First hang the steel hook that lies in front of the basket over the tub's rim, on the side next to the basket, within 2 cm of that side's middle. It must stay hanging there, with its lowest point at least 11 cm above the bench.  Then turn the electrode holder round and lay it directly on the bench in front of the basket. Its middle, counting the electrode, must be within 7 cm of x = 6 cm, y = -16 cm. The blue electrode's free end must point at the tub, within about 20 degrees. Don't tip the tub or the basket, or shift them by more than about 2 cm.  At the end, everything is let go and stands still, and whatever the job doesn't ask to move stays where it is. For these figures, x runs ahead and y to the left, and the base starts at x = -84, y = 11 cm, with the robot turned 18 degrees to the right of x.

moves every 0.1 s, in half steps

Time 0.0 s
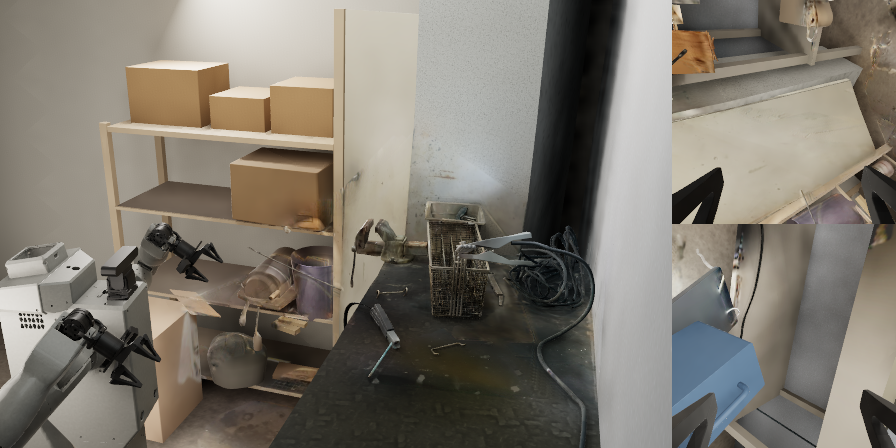C520 R383739624580560493560420499089e295767550 L398738781580560494440580507089e322766867 E500505

B500500501 E499706
R500506502 E499705
R500506502 E499659
R500504502 E499586
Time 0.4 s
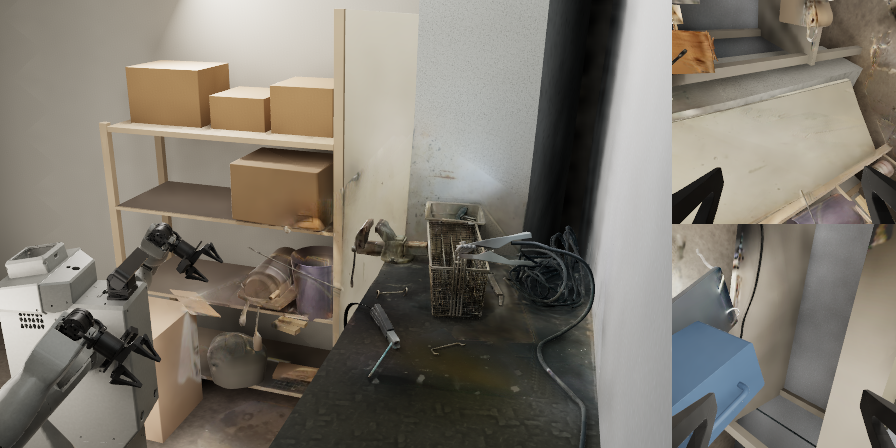C520 R383739624580560493560420499089e296766550 L398738781580560494440580507089e322766867 E500538

R500504502 E499521
R500504502
R500456502 L500454500
R500408502 L500406500
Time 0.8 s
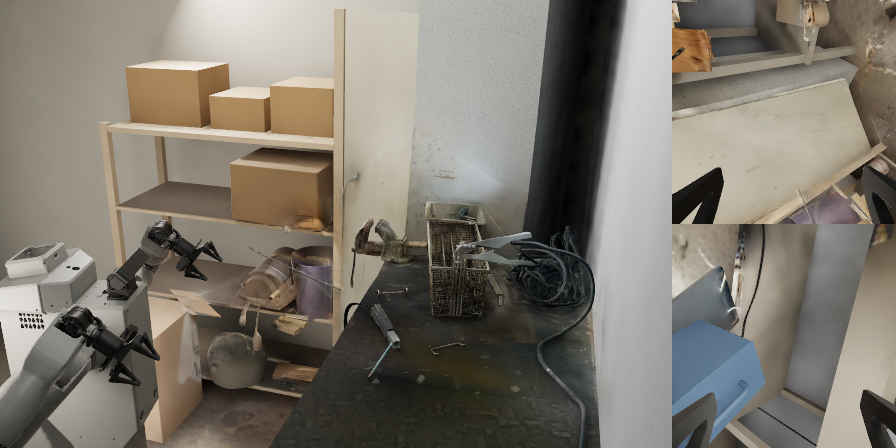C520 R383735623579561493561421498089e298763549 L398734782579562494439579506089e324763867 E500542

R504374504 L506372495
R506372505e549396492 L505372494e550400500
R506376503502494496500 L505376494497508494500
R504420502500500504500 L502420498498502500500
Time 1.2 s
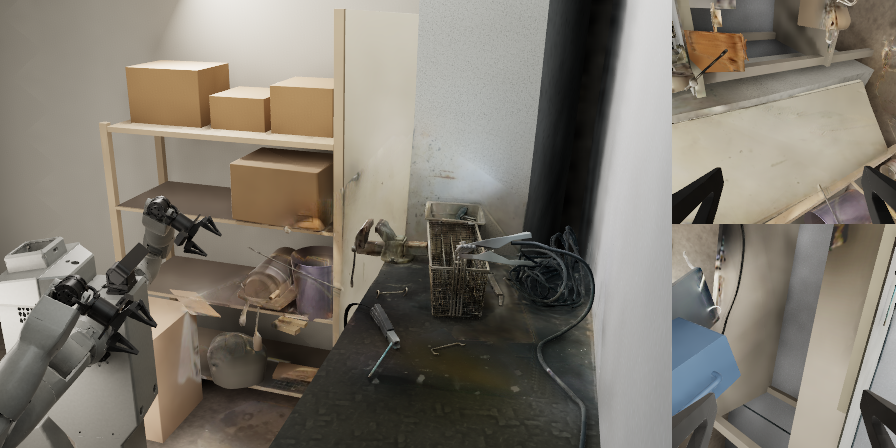C520 R384712623581558495558419499089e306747547 L399712781581559492442581507089e333747867 E500542

R500462502 L498458500502496504500
R500440502498500500500 L500438498502500500500
R498444500498502502500 L498444500502498502500
R502414498502498496500 L500414502498502498500
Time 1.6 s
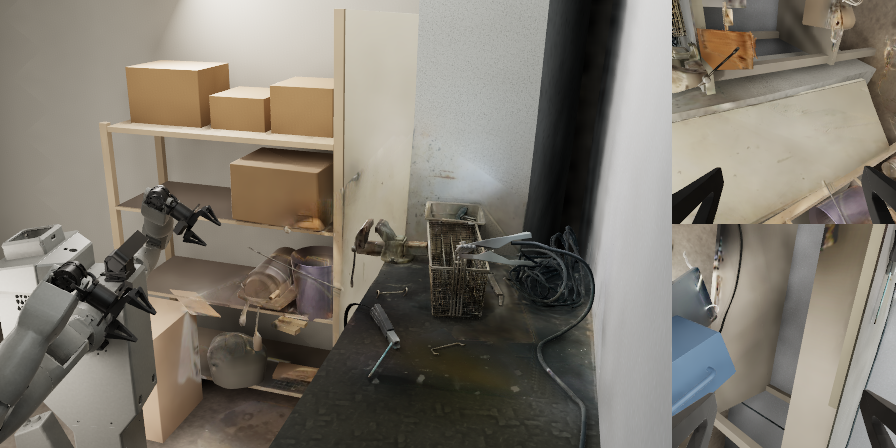C520 R384704624580559495559419499089e306737548 L399703781580559493441581507089e333738867 E500542

R498436500498502502500 L498436500502498502500
R500418502502498498500 L502414500498502498500
R500436502498504504500 L500438498500500500500
R498462502498504504500 L498460498502496504500
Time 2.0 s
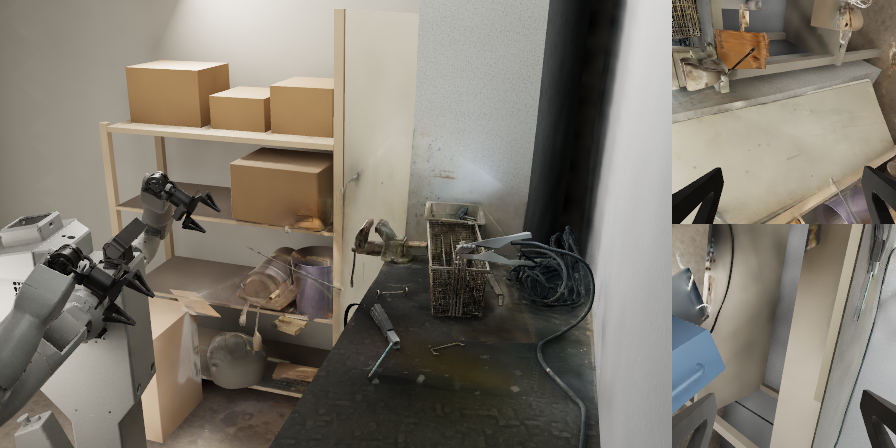C520 R384693624581559495559419499089e307727547 L399692781581559492442581507089e334727867 E500542

R500438502500500500500 L498438498502500500500
R498444500498502502500 L498444500502496504500
R502414498502498498500 L502416502498502498500
R500436500498502502500 L500436500500500500500
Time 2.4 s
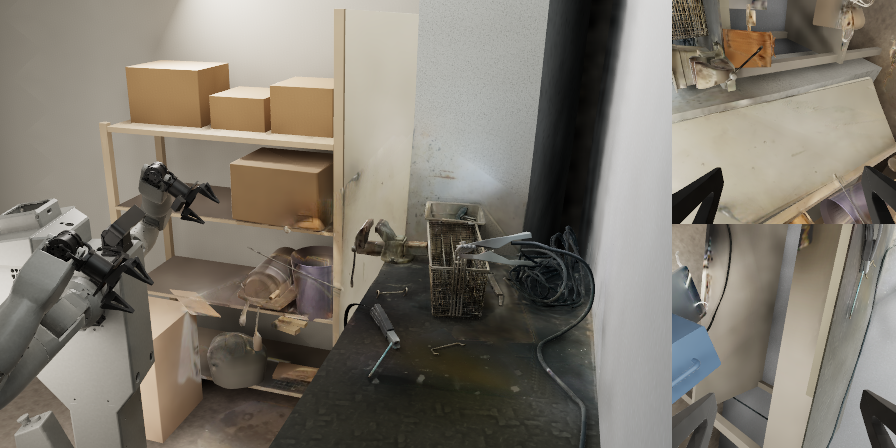C520 R384683623580559495559419499089e306717547 L399683781580559492441580506089e333718867 E500542

R500462500 L498460500502496502500
R500438502500500500500 L500438498502500500500
R498444500500502502500 L498444500502498504500
R502414498502500498500 L502414504498502498500
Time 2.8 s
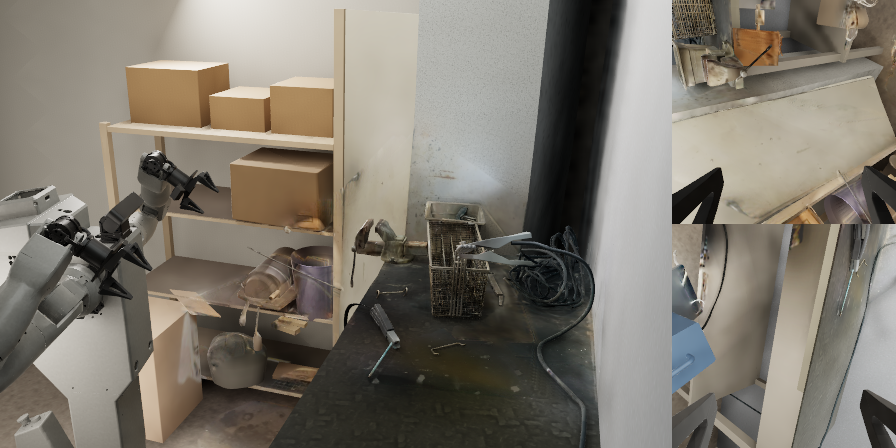C520 R384675624580559494560420499089e306707548 L399674781580560493440580507089e333708867 E500542

R500436500500502502500 L498436500502498502500
R502416500502498498500 L500414500498502496500
R498436500498502502500 L500436498500500500500
R498462502 L498458500502496502500
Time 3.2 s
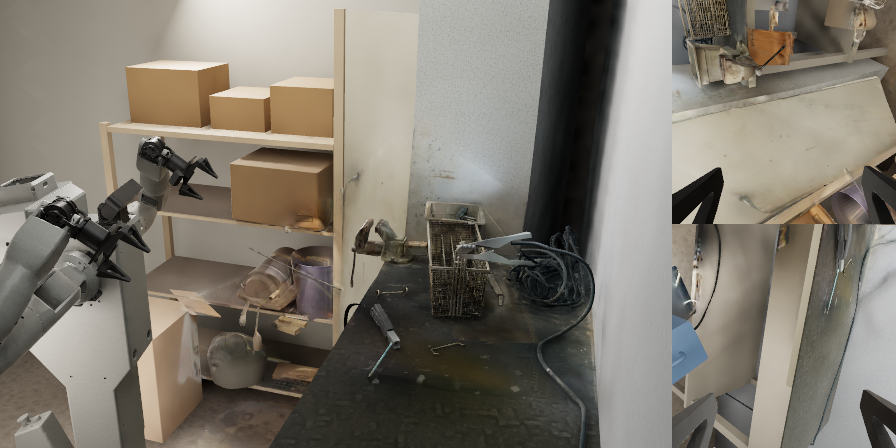C520 R384664624580559495559419499089e307697547 L399663781580559492441581507089e333698867 E500542

R500438502500500500500 L500436498500500500500
R500444500500502502500 L498444498502498504500
R502414498502498498500 L502414502498502498500
R498436500498502502500 L498436500502498502500
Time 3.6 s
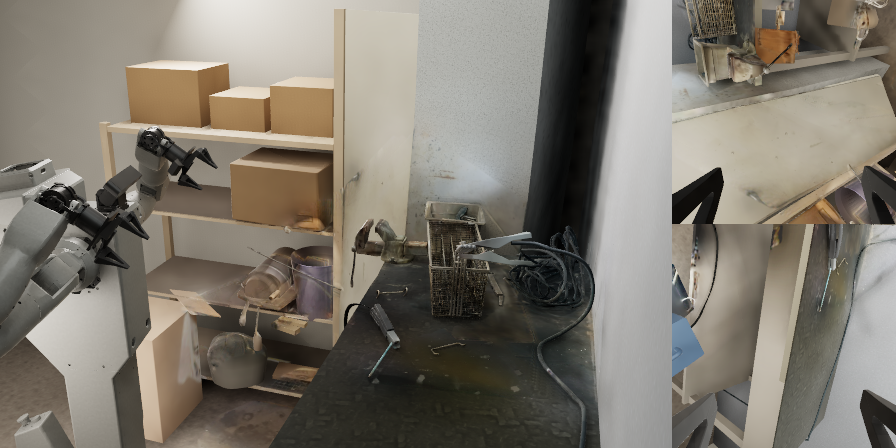C520 R384654623580559495559420499089e306687547 L399653781580560492441580506089e333688867 E500542

R502416500500498498500 L502416500500502498500
R500436502498502502500 L500438498500500500500
R498462502 L498460498502496502500
R500438502500500500500 L498436498500500500500
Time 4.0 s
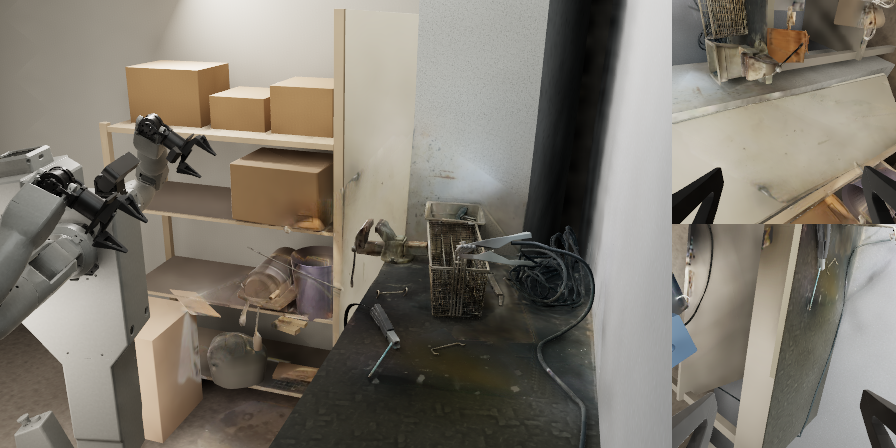C520 R384645624580560494560420500089e307677547 L398644780580559493441580507089e334677867 E500542

R498444500500502502500 L498442500502498504500
R502414498502500498500 L502414504498502498500
R500436500498502502500 L498438500502498502500
R498462500 L498460500
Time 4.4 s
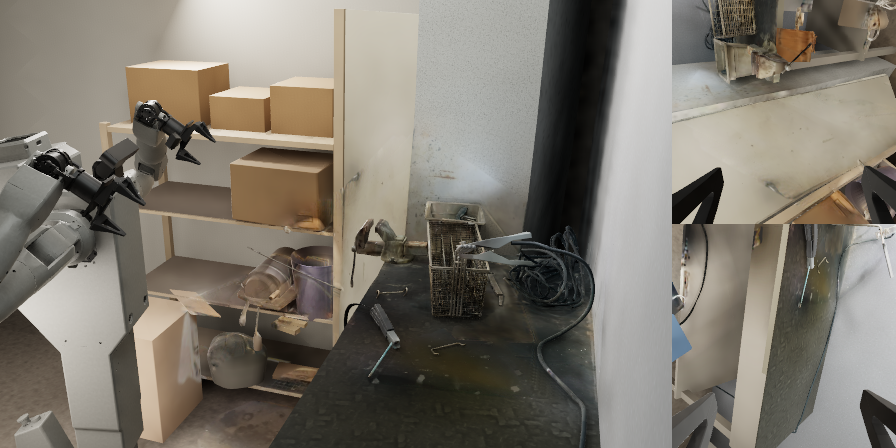C520 R384634624580559494559419499089e307667547 L398633781580559492441580507089e333668867 E500542

R498484502 L498484498
R498492500e502496500 L498490500e502494500
R500494498e504506500 L500494502e504506500
R500496498e506510499 L500496502e506510499
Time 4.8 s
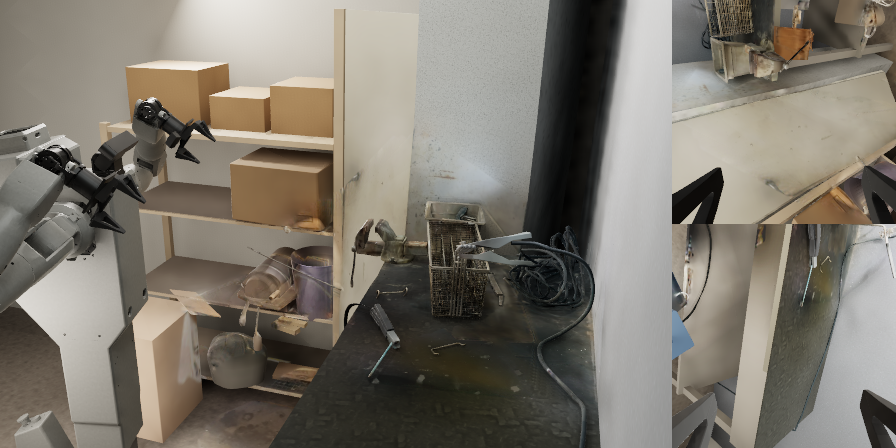C520 R384633624579560494561420499089e306664548 L399633780579561493439579507089e333665867 E500542

R500494500e506510499 L498492500e506510499
R498494500e506510499 L498492502e506510499
R498492500e506510499 L500496500e506510499
R498490498e506510499 L498492500e508508499
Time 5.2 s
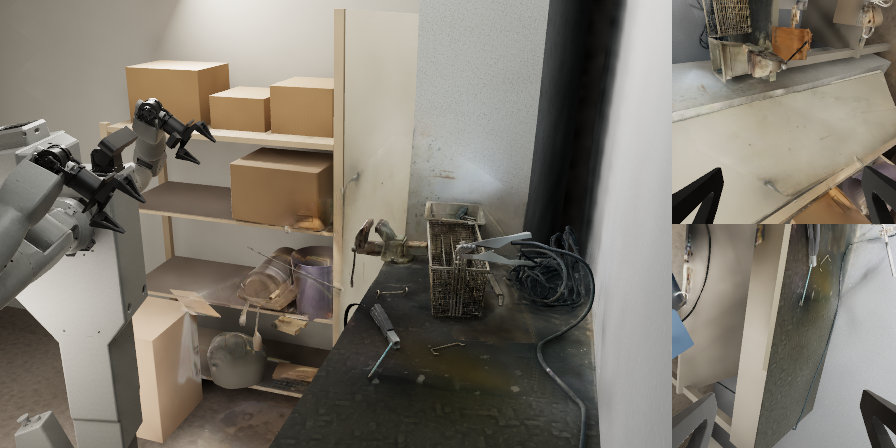C520 R384633624579561493561420499089e306664548 L399633781579561494439579507089e332665867 E500542

R500494500e508510499 L498490500e508508501
R498494502e508512497 L498492500e508510501
R498496502e510512497 L498492500e510510503
R498494502e512508495 L498492498e512506505
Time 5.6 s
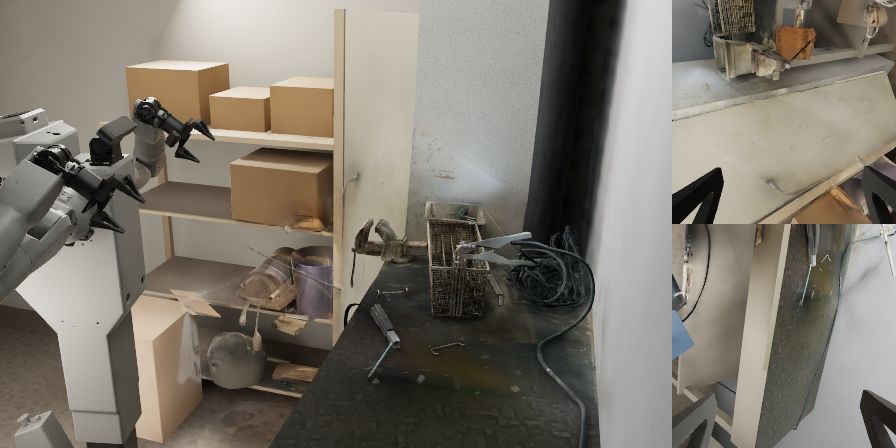C520 R384633624580560493560420499089e305664548 L398632781580560494441580506089e332665867 E500542

Re511504493 Le512504505
Re513506493 L502504498e515506507
R502504502e511506493 L502504498e515506507
Re511506493 L502504498e515506507
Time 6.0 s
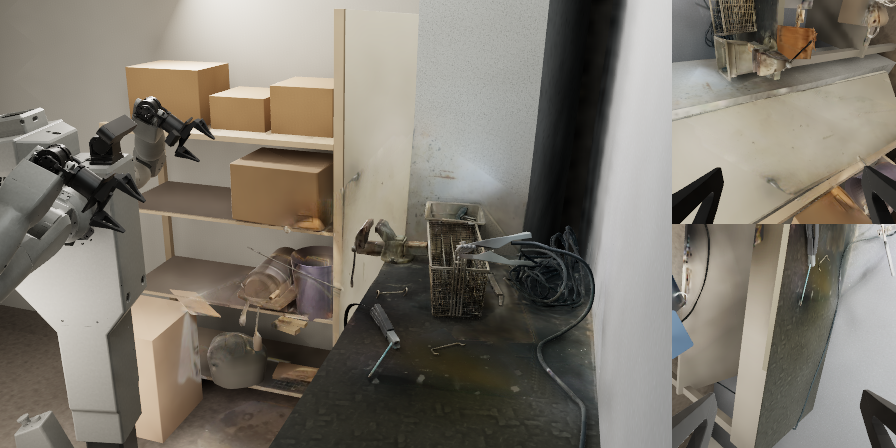C520 R384633624580560493560420499089e305664548 L398632781580560494440580506089e332665867 E500542

Re511506493 Le513506507
Re511504493 Le513506507
Re509504493 Le513504507
Re509504493 Le513502507
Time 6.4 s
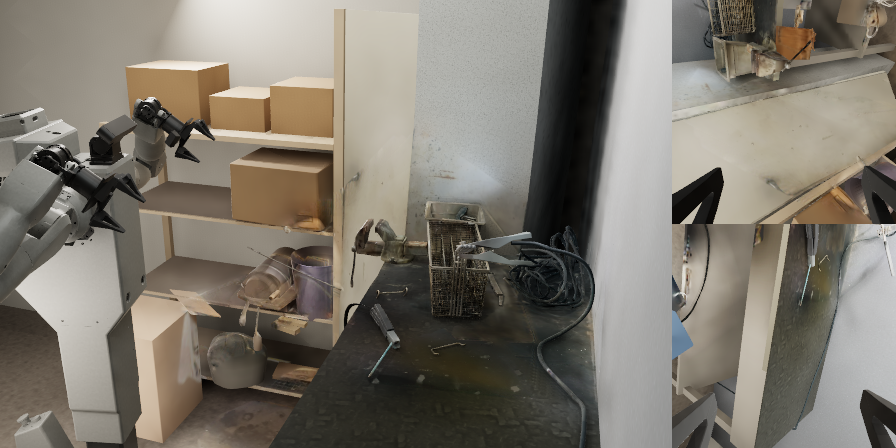C520 R384633624580560493560420499089e306664548 L398632781580560493440580507089e332665866 E500542

Re509504491 Le513502507
B505500500
B510501500
B515501500
B518501500
B519501500
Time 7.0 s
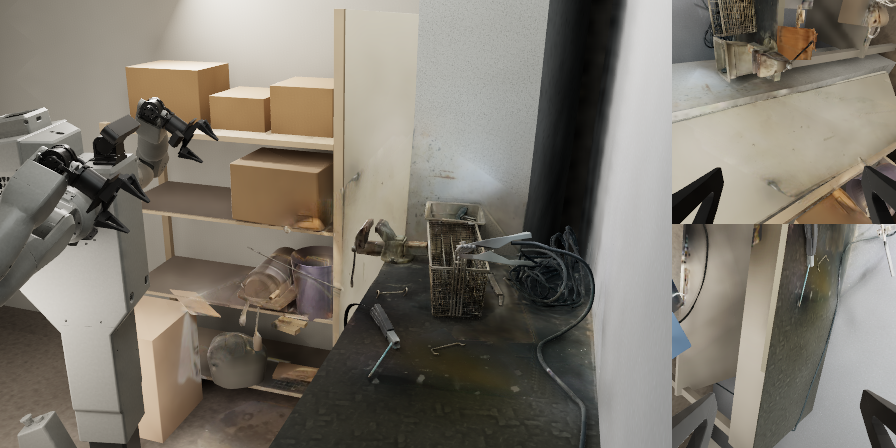C520 R387633623580560493560420499089e309665548 L401632780580560493440580507089e335666866 E500542

B519501500
B519502500
B520502500
B520502500
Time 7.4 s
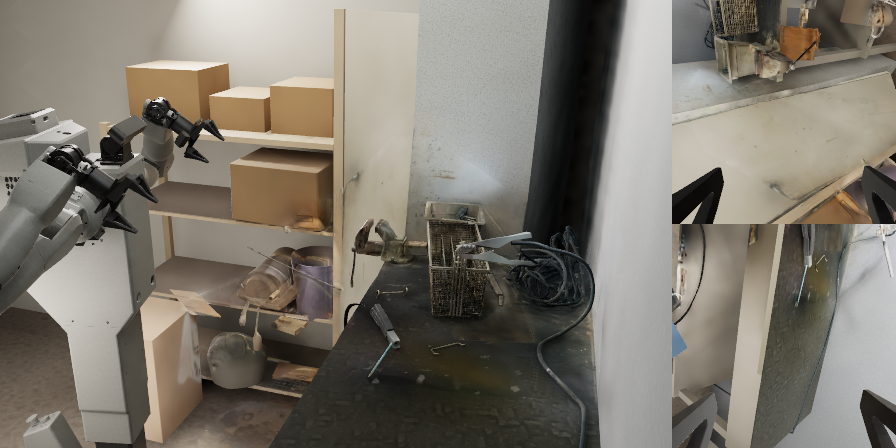C520 R392633623580560493560420499089e313665548 L406632780580560493440580507089e340666866 E500542

B520502500
B520501500
B520501500
B519501500
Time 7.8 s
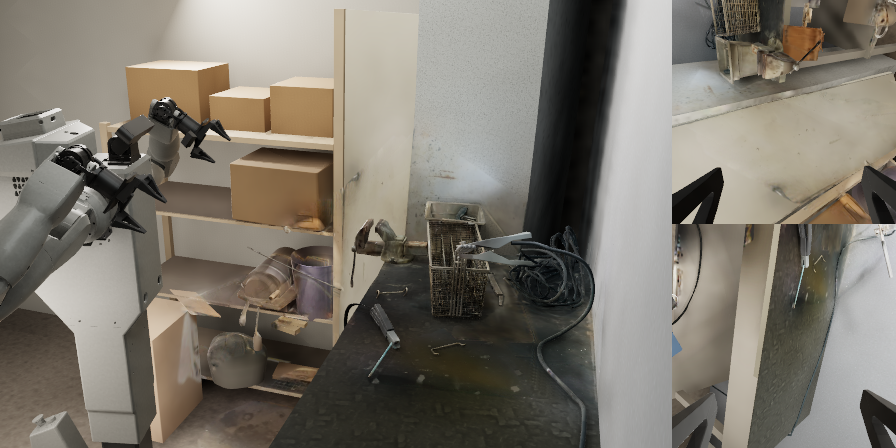C520 R397633623580560493560420499089e319665548 L411632780580560493440580507089e345666866 E500542

B519502500
B519502500
B519502500
B520502500
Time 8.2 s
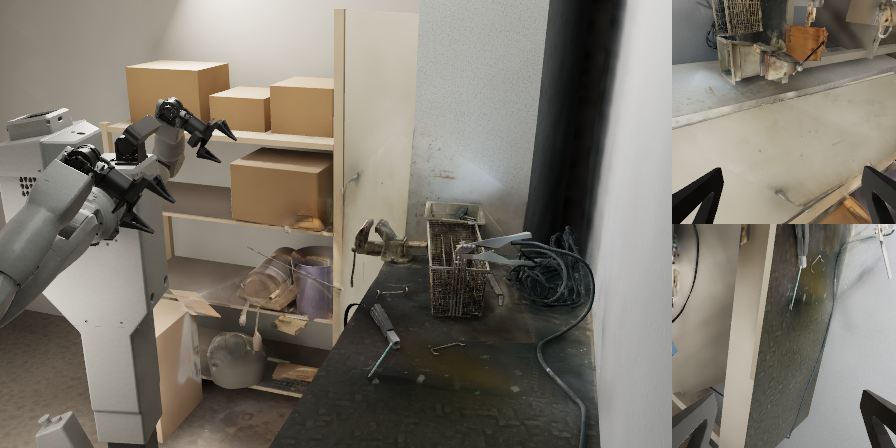C520 R402633623580560493560420499089e323665548 L416632780580560493440580507089e350666866 E500542

B520501500
B520501500
B520501500
B520502500
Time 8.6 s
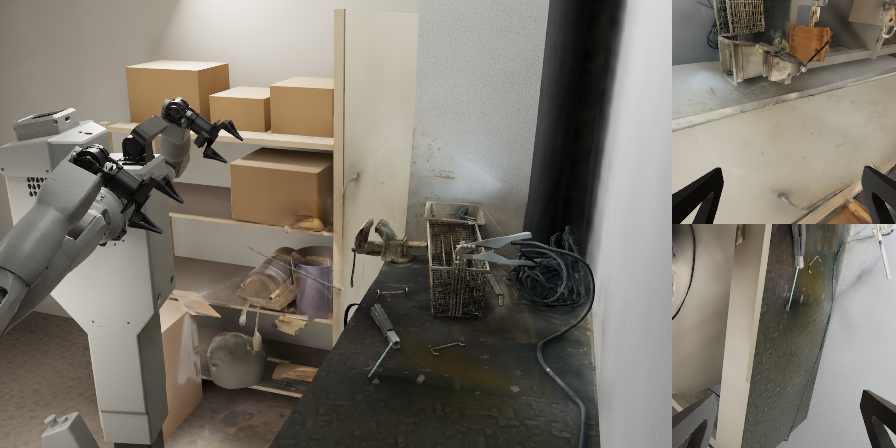C520 R407633622580560493560420499089e329665547 L421632779580560493440580507089e355666865 E500542

B520502500
B519502500
B519502500
B519502500
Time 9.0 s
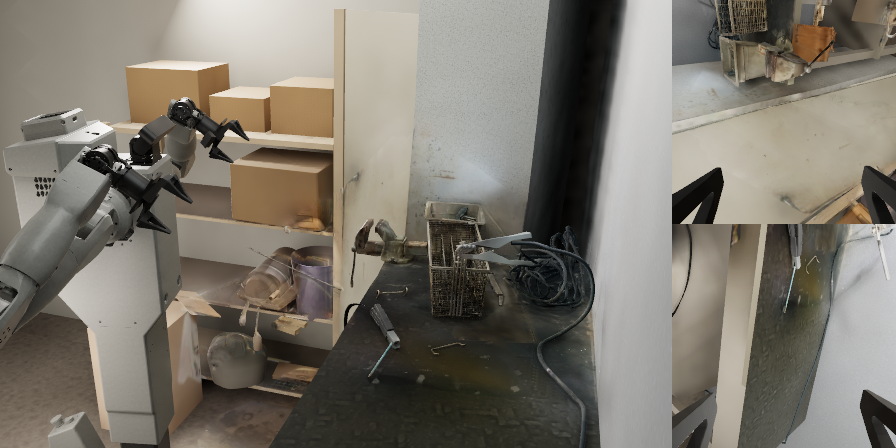C520 R412633622580560493560420499089e334665547 L426632779580560493440580507089e360666865 E500542

B519502500
B520501500
B520501500
B520501500
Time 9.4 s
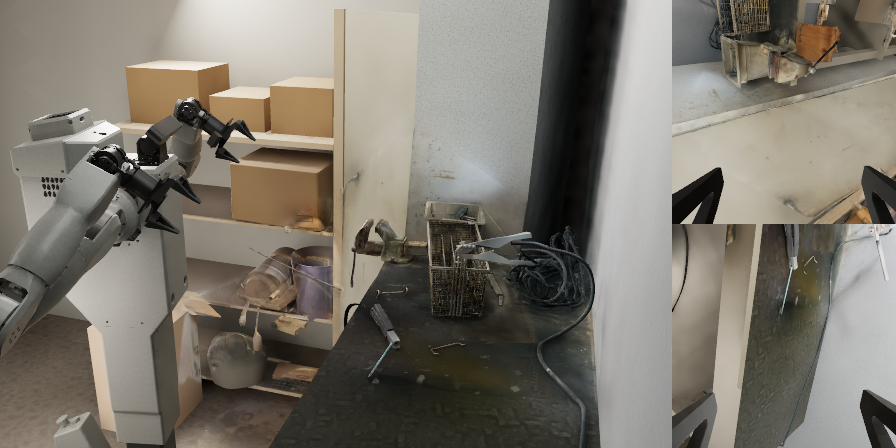C520 R417633622580560493560420499089e338665547 L431632779580560493440580507089e365666865 E500542

B520501500
B520502500
B519502500
B519502500
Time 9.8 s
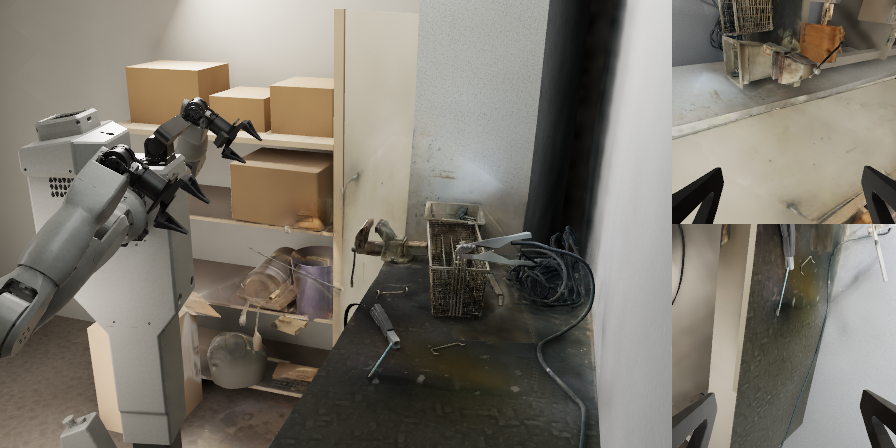C520 R422633622580560493560420499089e344665547 L436632779580560493440580507089e370666865 E500542

B519502500
B519502500
B520502500
B520501500
